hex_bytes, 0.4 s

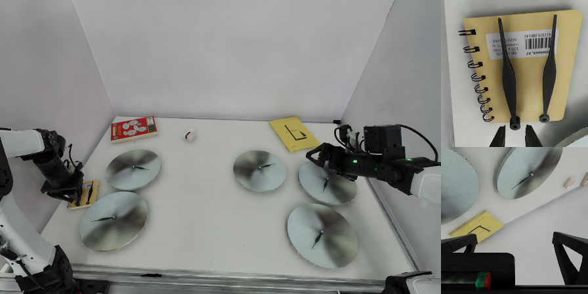R 308 507 476, -41 61 68, -85 -52 -5, 96. L -479 648 437, 1 100 -3, 99 0 15, 20. Camera 691, 0 69 73, 100 -1 0

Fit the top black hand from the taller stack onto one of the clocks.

8008008008008008000007828128857F881B7DFCCC
